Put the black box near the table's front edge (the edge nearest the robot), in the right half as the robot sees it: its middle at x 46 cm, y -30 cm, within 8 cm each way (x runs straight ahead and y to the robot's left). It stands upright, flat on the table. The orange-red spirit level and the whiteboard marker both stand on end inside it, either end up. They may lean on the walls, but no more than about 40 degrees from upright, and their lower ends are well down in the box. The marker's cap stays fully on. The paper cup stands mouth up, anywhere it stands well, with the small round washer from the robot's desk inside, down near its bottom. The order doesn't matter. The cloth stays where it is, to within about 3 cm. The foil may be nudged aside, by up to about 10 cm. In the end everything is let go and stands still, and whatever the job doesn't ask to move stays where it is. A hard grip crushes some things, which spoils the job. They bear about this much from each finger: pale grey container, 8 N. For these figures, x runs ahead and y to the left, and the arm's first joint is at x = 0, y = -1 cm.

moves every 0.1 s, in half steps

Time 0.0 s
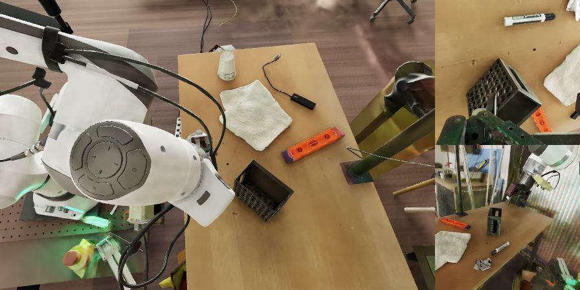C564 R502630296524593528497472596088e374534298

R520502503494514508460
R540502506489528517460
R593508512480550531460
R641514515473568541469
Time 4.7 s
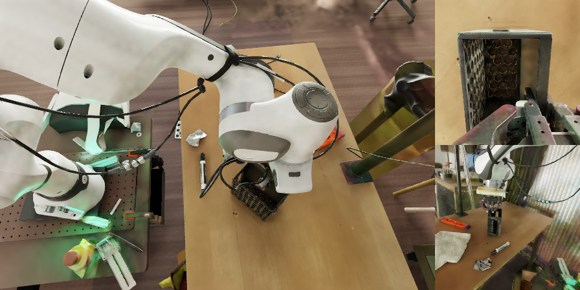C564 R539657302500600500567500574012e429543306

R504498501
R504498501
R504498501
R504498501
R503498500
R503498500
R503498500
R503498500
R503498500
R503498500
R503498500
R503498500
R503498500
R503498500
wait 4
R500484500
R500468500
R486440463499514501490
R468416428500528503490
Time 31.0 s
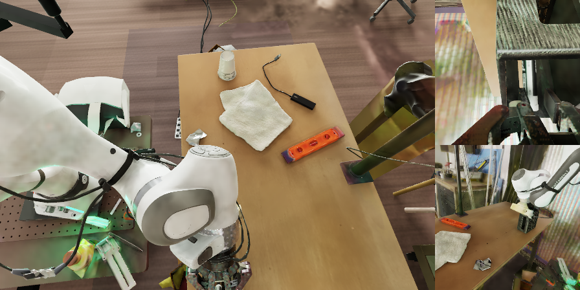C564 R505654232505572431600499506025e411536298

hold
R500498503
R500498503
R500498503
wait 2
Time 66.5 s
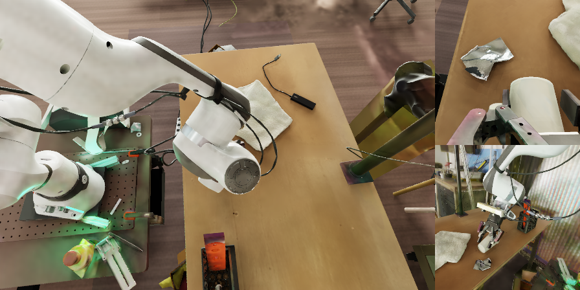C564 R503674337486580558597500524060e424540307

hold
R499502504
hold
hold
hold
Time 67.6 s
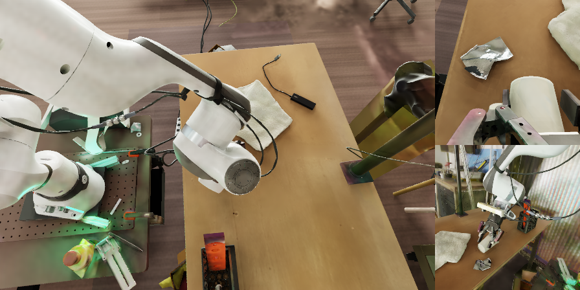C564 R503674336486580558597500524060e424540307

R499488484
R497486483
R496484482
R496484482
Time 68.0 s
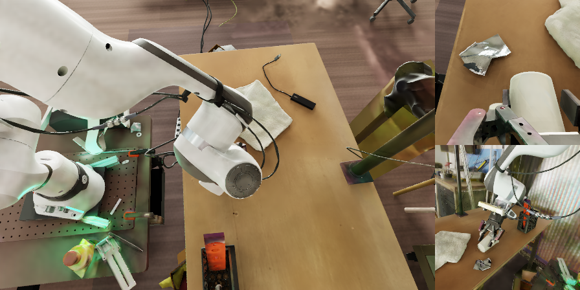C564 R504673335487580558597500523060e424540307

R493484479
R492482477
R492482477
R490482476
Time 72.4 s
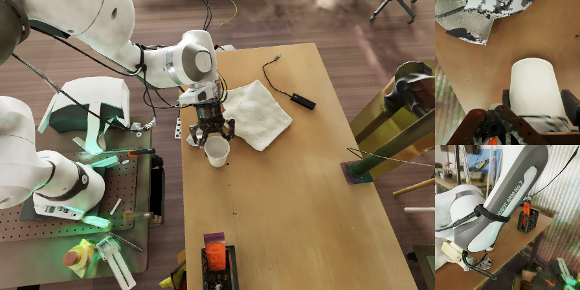C564 R503673328515570430597501522061e424542323

R516514501496496496500
R513504501496496496500
R511502503497496497500
R508500503
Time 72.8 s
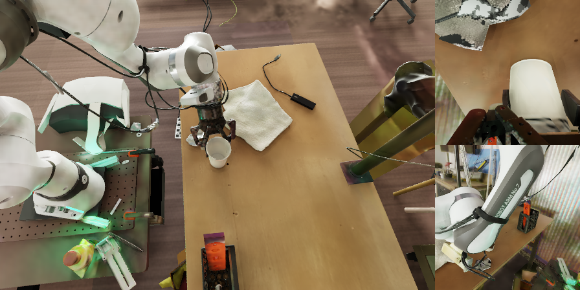C564 R504674327515570430598501522061e426543323

R508500503
R508500503497496497527
R508500503497496497527
R508500503497496497525
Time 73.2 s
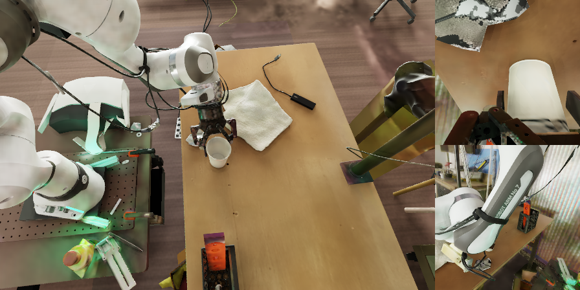C564 R504674328516569430597501523075e426543323

R506498503499498499517
R504498501499498499508
hold
hold
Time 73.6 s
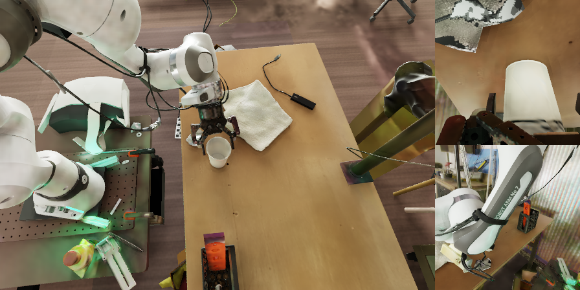C564 R505674328517569429597500524088e426544324

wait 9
R494484514
R490468530
R484438555503500500500
R476414578
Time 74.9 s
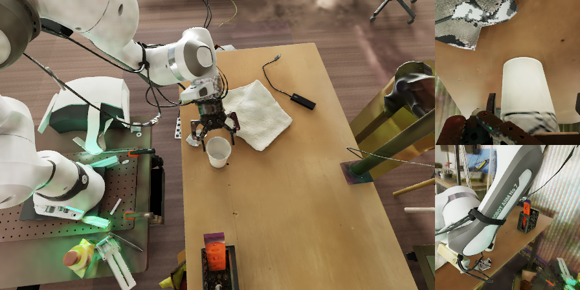C564 R505670332518568429597499524088e424543324

R453406575532494510500
R435408565556484520500
R411434538579476529500
R391460515590472529500
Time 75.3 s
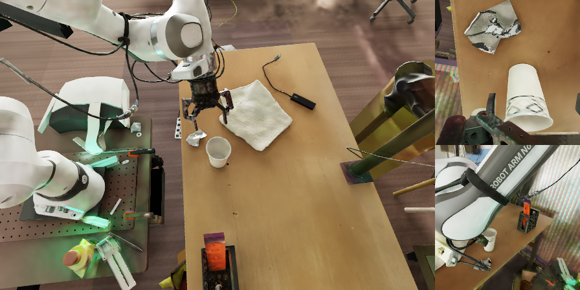C564 R497660344513585449595503530088e411537319

R370490499595472530460
R356514497595470530460
R347534502593470532460
R343546512593472532463
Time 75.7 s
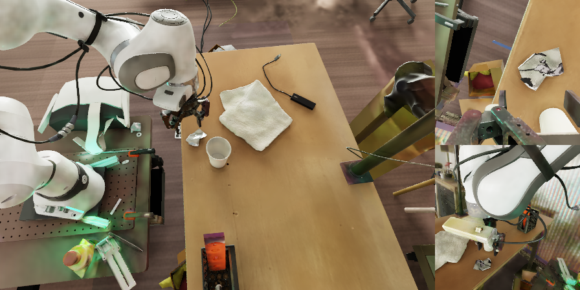C564 R478663345496600493590506543063e392533307

R337560523592474536472
R334570529590474537481
R337584537583476536490
R340594543576478537500
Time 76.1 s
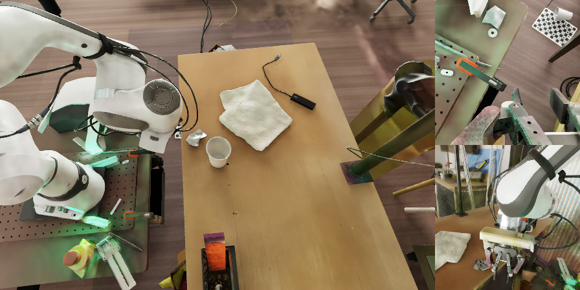C564 R452674349472589535582504557039e391533300

R350606553558484530500
R364620556541488524500
R397620552520492514500
R422614544507494507500
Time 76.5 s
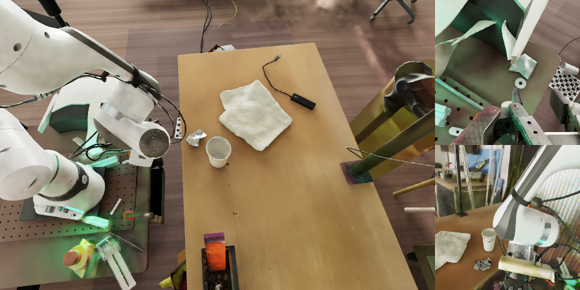C564 R430689359458574553578500562039e405534310

R460582525
R490550516
R510524507
R517508506
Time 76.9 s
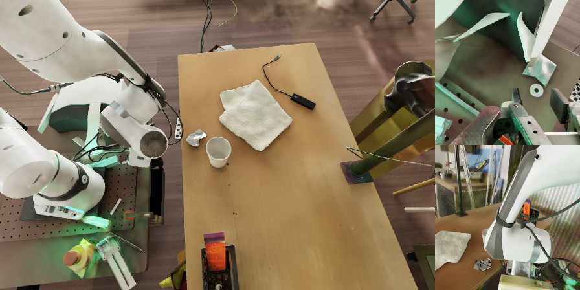C564 R425697361455574550576502565039e413538322

R516500504503506497500
R513500504503506497500
R510500501
R507500499
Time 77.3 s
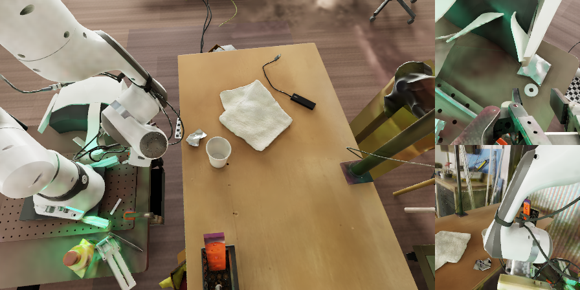C564 R427697362457574552577501563039e413538322

R506500497
R503500497
hold
hold
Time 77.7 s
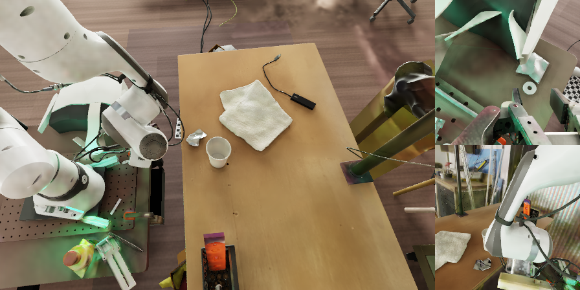C564 R427697361458574552578500563039e413538322

hold
hold
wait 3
R496508504
R493516510
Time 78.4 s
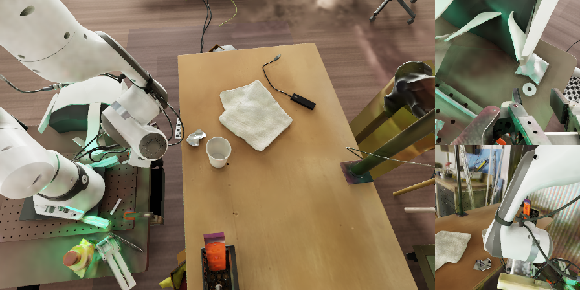C564 R427697362458574553578500562039e413538323

R489530517
R484542521
R483546523
R482546524497496500500
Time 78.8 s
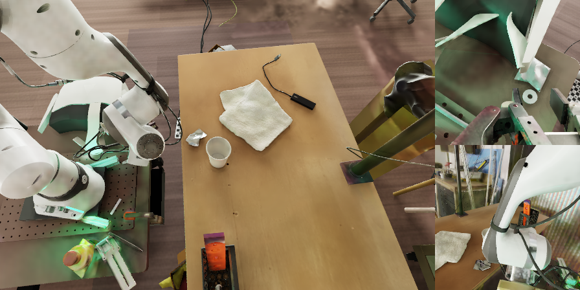C564 R425700365459573554579499561039e416540327

R483540520497494500500
R484534518497496500500
R490526513
R496520507
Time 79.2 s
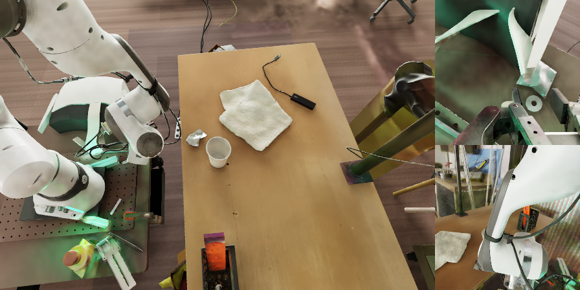C564 R423704367458574553579500562039e418543332

R497518503
R499516501
R497516503
R497516503
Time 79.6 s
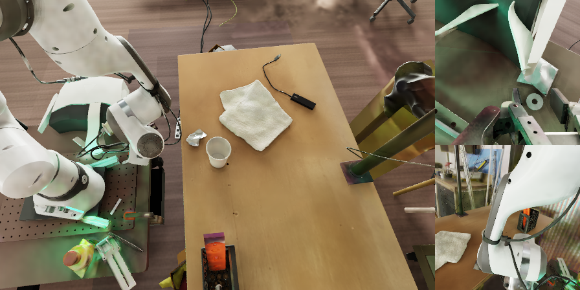C564 R423706367459574553579500562039e420544334

R496516504
R496516504
R496512504
R496512501
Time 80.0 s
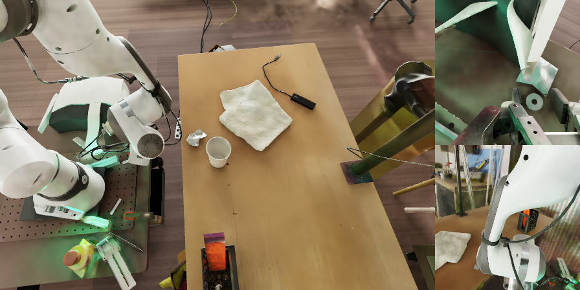C564 R423707367459574553579499562039e420544335

R496512501
R496512501
R496512501497496500461
R497512500497496500461
R497512497497496500464
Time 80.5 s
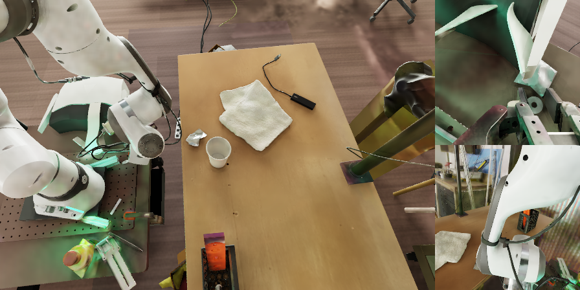C564 R423706368458573554579499562023e420544335

R500508494496496499473e500504508
R501508493496498499481
R501508493496498499482
R503508492494498500482
R501508490
R501508490
R501508490
R501508490
R501508490
R501508490
R501508490
R501508490
R501508490
R501508490
R501508490
R501508490
R501498493
R500488497
R514460480
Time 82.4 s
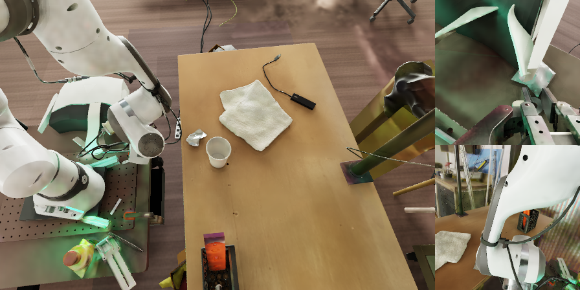C564 R422706368457573553578499563018e420544334

R528432463
R553390445
R570352437
R585328432500506494490
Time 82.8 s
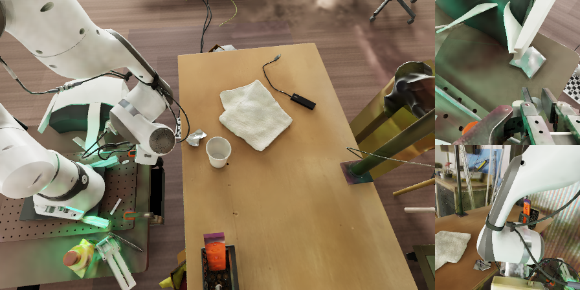C564 R431697361454575548575504566018e414539324

R592318434503510492490
R598322437500510489490
R602334435493508487490
R615352434485506482490
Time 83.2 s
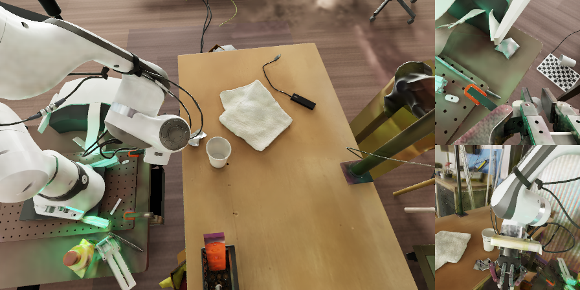C564 R448675352460579547576500565018e399533302

R626364431477506480490
R635380428472506477490
R640390426465504476490
R646402423461504474490
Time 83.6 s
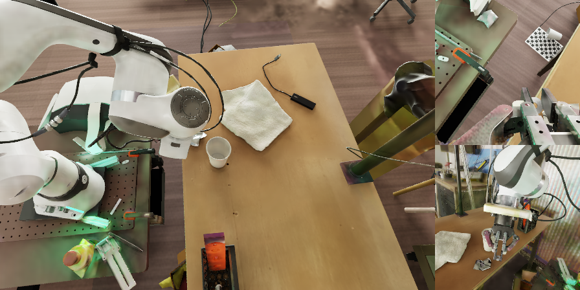C564 R470659343472588537577497564018e391533296

R650410421456504473490
R657426417452504469490
R663442414448504467490
R642480424448506467490
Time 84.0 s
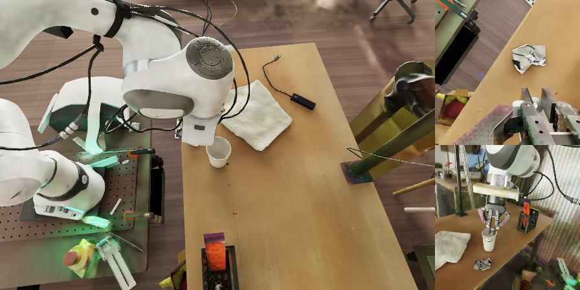C564 R492648334488598518576498565018e393533299

R622512438451506467490
R578522456466506477490
R545516469479504487490
R524500473489504491490
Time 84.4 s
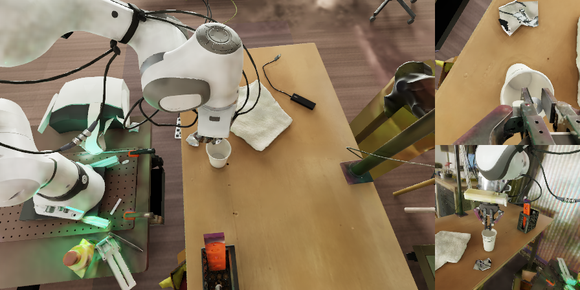C564 R502652330497600503576501565018e400533304

R517488472493506493490
R513482473493506493490
R510482476494506494490
R506484483496504496490
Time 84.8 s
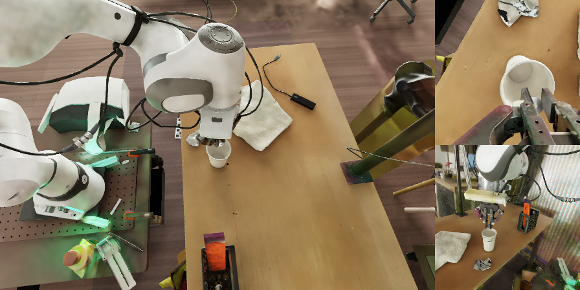C564 R505652328498600500577501563018e400533304

R500488492
R496490496
R494494500
R492498500
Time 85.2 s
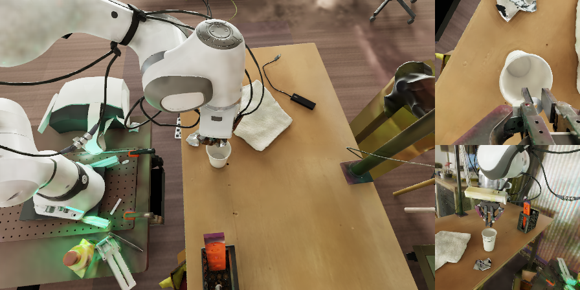C564 R505650327500600500578500563018e399533304

R492502500
R490504499
R492504500
R493504499
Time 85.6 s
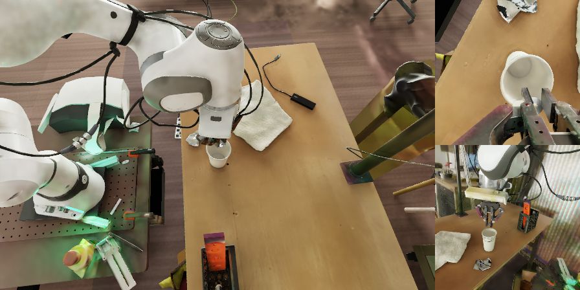C564 R505650327500600500578500563018e399533304

R494502500
hold
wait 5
R497514500
R494530500
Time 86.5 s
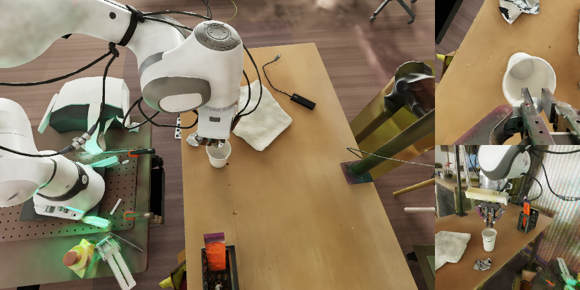C564 R504651327499600500578501563018e399533304

R494556500
R499578501
R506586503
R513588504
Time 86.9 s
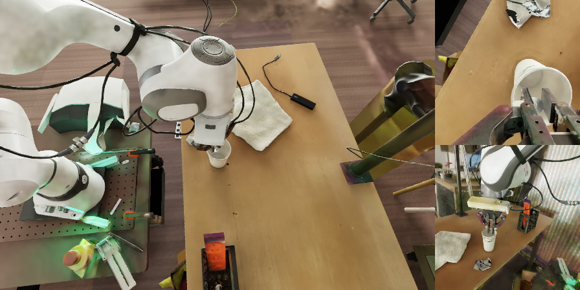C564 R501659327498600499578502563018e401533305

R516570504
R520552506
R520532506
R518520507504500496490
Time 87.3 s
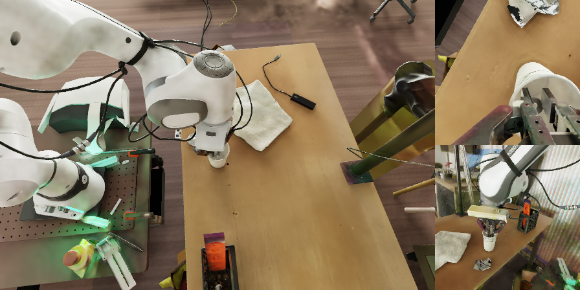C564 R501665326498600498578503563018e405534307

R518512507504500496490
R516510507504500496490
R516510507504500496514
R516510507504500496506
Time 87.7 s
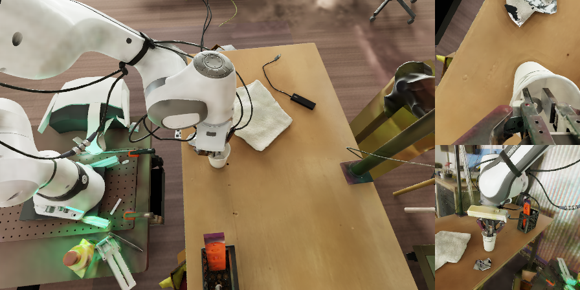C564 R502666327499600499578502562022e406534307

R511510506504498499506
R508510503
R506506500
R506502500
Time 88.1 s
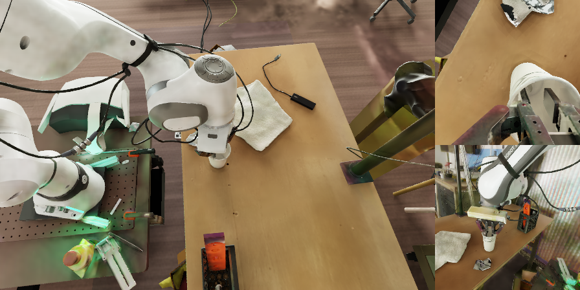C564 R503667327499600500578500563024e407535308

R506498500
R504496501
R504496501
R503496503
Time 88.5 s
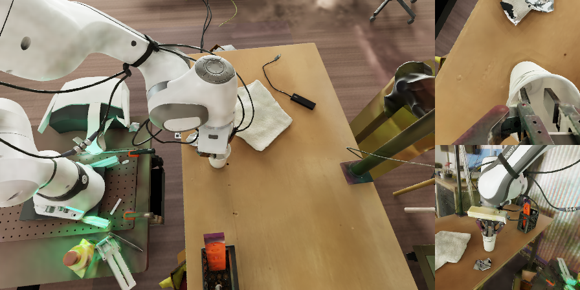C564 R503667327500600500578500563024e407535308

hold
hold
hold
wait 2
R497476500
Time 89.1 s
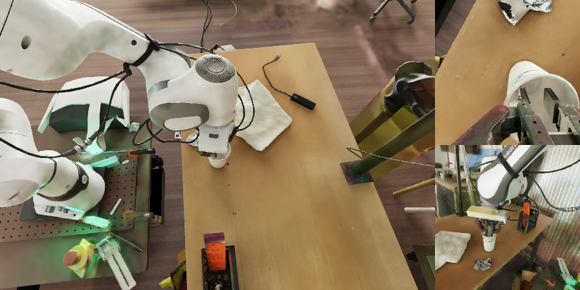C564 R503667327500600500577500563024e407535308

R497454500
R497412500
R493378499
R490354496
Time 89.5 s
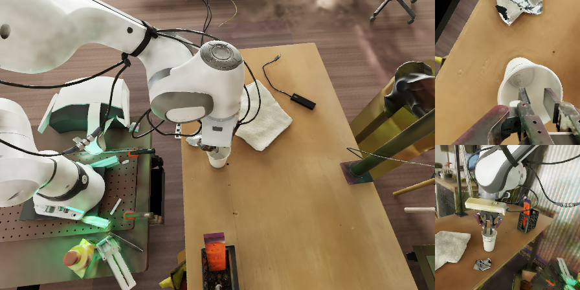C564 R505657328498600501577501564024e404534306

R487342493
R486360491496502496540
R486384491494504497540
R487428490494504497540
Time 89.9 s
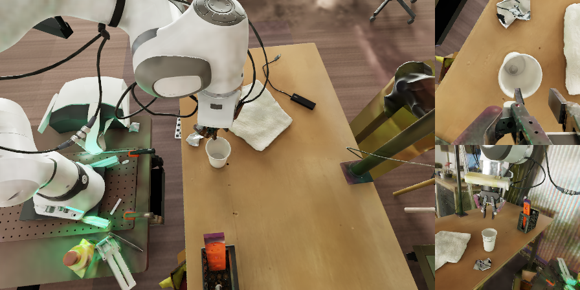C564 R504637329499600503577499564039e394533301

R489462489493504499540
R490486487492504500540
R492496489492504500536
R493496487490502499527
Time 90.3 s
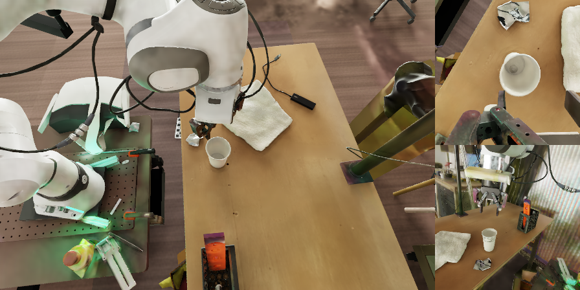C564 R504635329499600503577499564073e393533300

R494496489492502497519
R494496491493502499510
R494496494
R494496494
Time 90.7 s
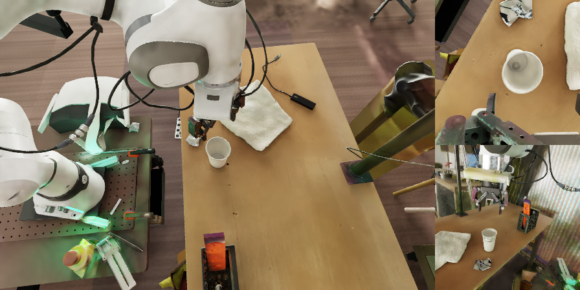C564 R504635328499600500578501563088e392533300

R496496493
R497498494
R497500497
hold
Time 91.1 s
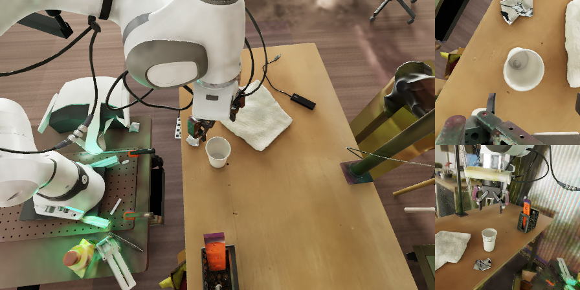C564 R504634327500600500578500563088e392533300

R497504500
R497504500
R499504501
hold
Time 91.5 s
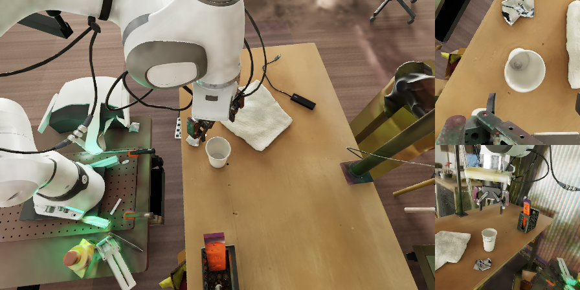C564 R503634327499600499578501563088e392533300

hold
hold
hold
hold
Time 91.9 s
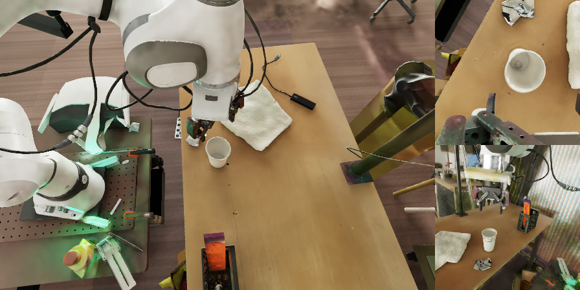C564 R503634327499600499578501563088e392533300

hold
hold
hold
hold
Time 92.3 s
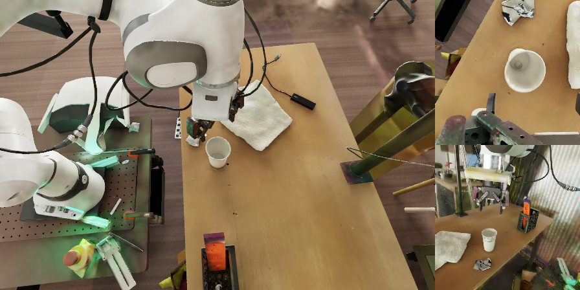C564 R503634327499600499578501563088e392533300

hold
hold
hold
hold
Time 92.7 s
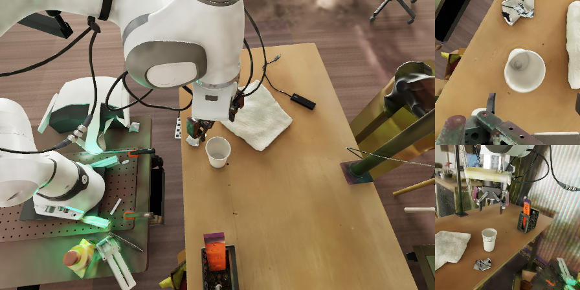C564 R503634327499600499578501563088e392533300

done
